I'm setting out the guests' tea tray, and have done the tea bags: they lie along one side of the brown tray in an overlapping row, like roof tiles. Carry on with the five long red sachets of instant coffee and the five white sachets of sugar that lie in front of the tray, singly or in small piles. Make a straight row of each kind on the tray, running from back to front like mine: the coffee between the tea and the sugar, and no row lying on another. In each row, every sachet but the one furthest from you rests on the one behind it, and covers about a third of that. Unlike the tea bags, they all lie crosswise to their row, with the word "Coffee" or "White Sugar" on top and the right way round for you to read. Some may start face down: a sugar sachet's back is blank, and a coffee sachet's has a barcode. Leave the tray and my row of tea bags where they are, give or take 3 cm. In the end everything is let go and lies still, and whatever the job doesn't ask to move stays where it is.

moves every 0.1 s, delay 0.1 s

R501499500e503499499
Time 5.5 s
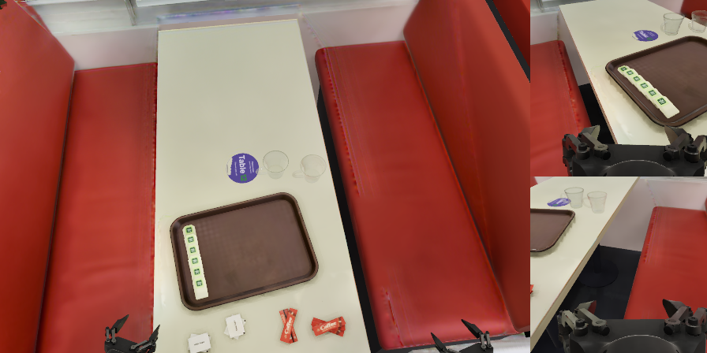C560 R612797307475560576593494535090e576779184 L419800313524557579596500471090e414754170

R503497501499498497500e510495498
R505495502498495494500e521489496
R507492504497492491500e532483495
R507490506496490489500e541476494
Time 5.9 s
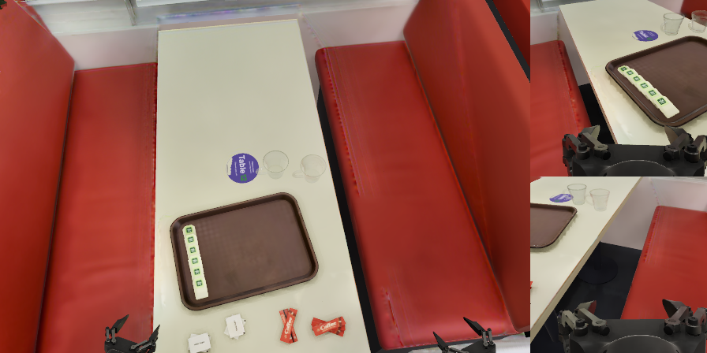C560 R613796308475562574591489540090e582776183 L419800313524557579596500471090e414754170

R506489509495488488500e548469496
R502489512494486487500e554462499
R498488515494483485500e557456504
R491490517493480485500e559450511
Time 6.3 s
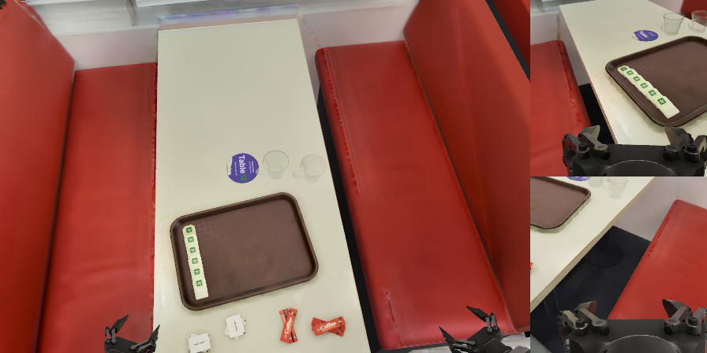C560 R615791312474570566580477556090e601763184 L419800313524557579596500471090e414754170

R484493519493479485500e559445520
R477498520492477486500e557442528
R468503519491475487500e553440538
R462507518491475488500e548441548
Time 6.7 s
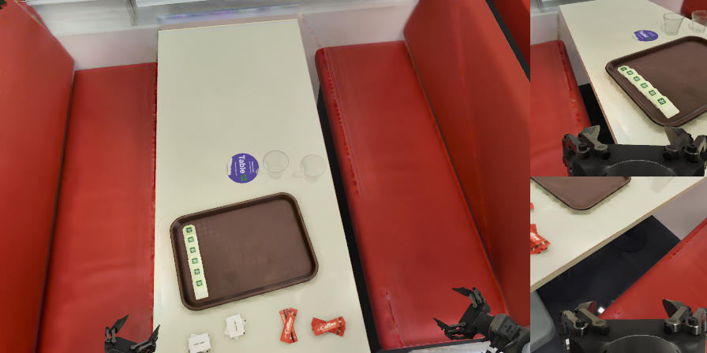C560 R608788319471581552554469578090e622742193 L419800313524557579596500471090e414754170

R454513515490474490500e540443555
R449519510490474491500e533448563
R446523505490474492500e524453567
R442526498490474494500e516460570
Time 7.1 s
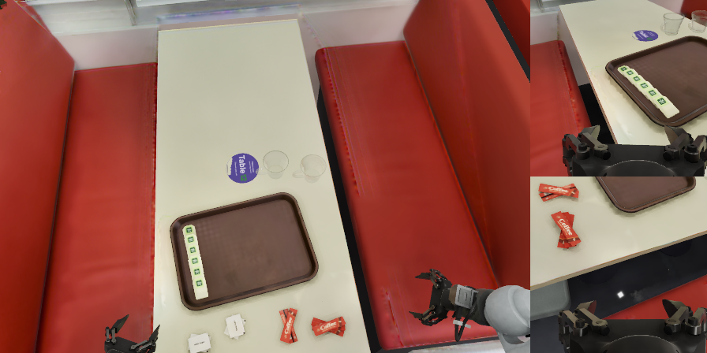C560 R590793324468590531520474595090e637721214 L419800313524557579596500471090e414754170

R442528493490476496500e508467570
R443528488490478497500e502475568
R447527484490480498500e497480564
R453524482492482499500e493485557
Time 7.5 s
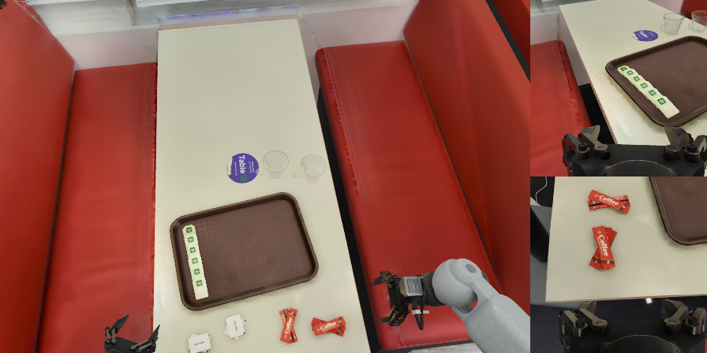C560 R568803320466594508487487598090e639709240 L419800313524557579596500471090e414754170

R460521483493484500500e491491548
R467518481494487500500e491495539
R476513486496491500500e492497529
R485508490497495500500e495498518
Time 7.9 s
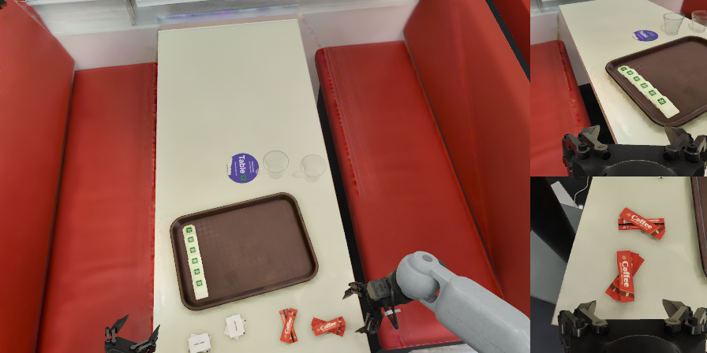C560 R554810314467594494468495595090e636705257 L419800313524557579596500471090e414754170

R494504495e497500509
R499502498
hold
hold
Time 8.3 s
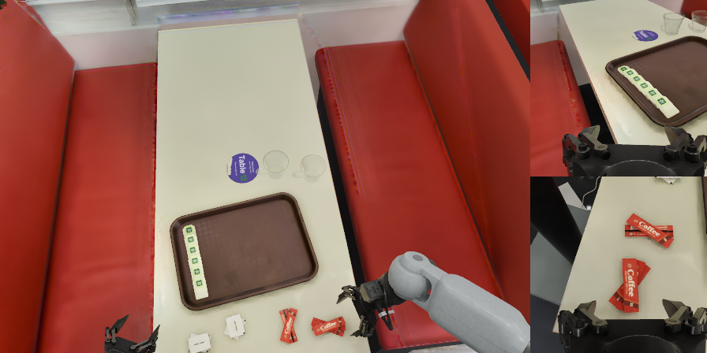C560 R551812312467594491465497594090e635705261 L419800313524557579596500471090e414754170

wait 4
R489509499500499500460
R480516498500499500460
R478517494499499499461
R482514494499499500480
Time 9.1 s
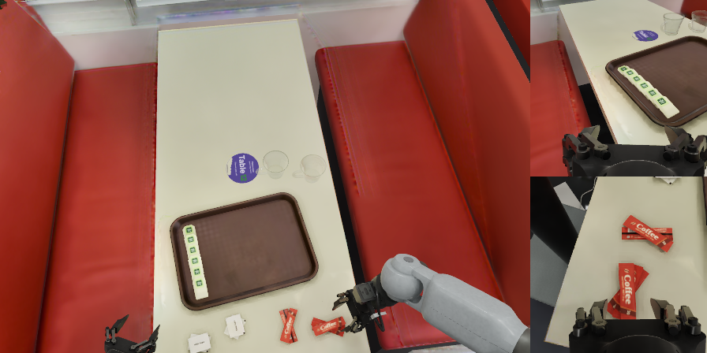C560 R547816312467594491466497594054e633705266 L419800313524557579596500471090e414754170

R487509495499498500491
R494509497
R498510500
R500511499
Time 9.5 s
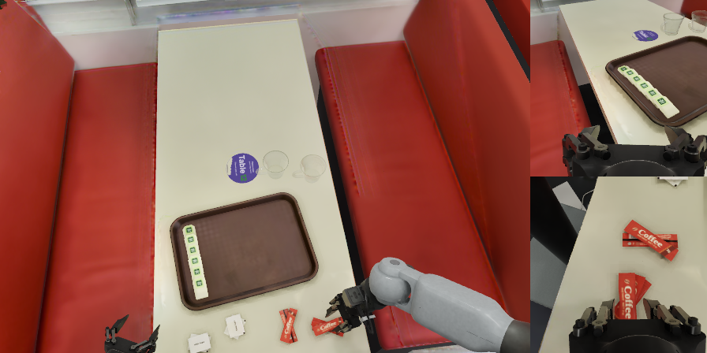C560 R542820311467594490464497593040e631706271 L419800313524557579596500471090e414754170

R500509499
R500506499
R500505500
R500505500
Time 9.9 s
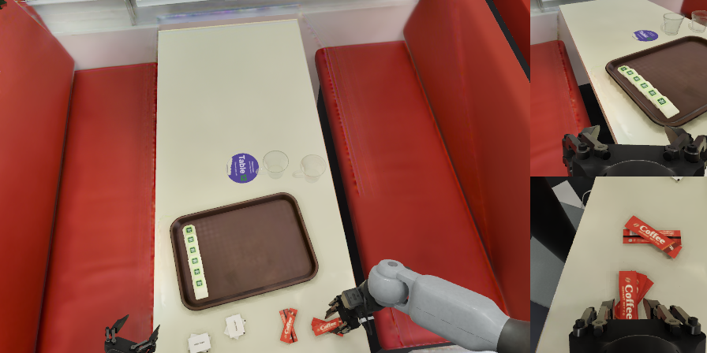C560 R542823311468594490464498593040e631707272 L419800313524557579596500471090e414754170

R500506500
R500506500
R500503499
R500501499500500500476
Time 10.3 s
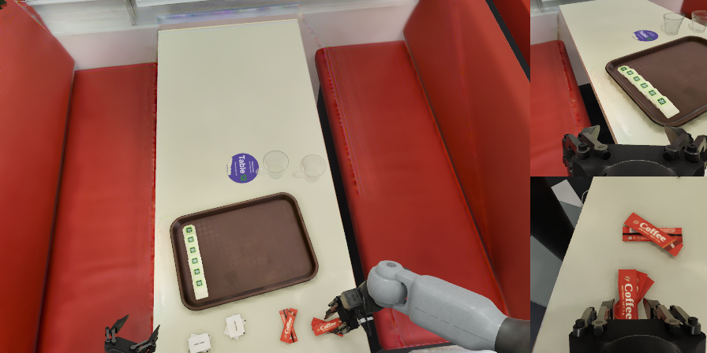C560 R542825311468594490464498593040e630707273 L419800313524557579596500471090e414754170

R500500500500500500476
R500500500500500500484
R500500499500500500492
R500500499500500500492
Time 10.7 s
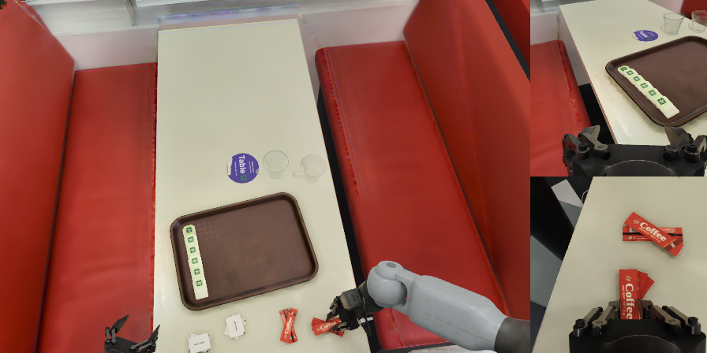C560 R542825311468594490464498593025e630707272 L419800313524557579596500471090e414754170

R500500500500500500492
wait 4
R500486500502501501476
R500472500503501501490
R490471512504501501490
R479477523505501501490
